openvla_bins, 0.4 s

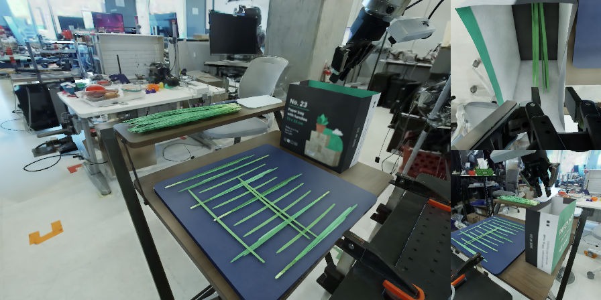R 315 -204 624, -15 64 76, -83 33 -44, 34. Camera 361, 4 -89 -46

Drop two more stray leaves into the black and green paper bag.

100 141 94 110 130 119 97
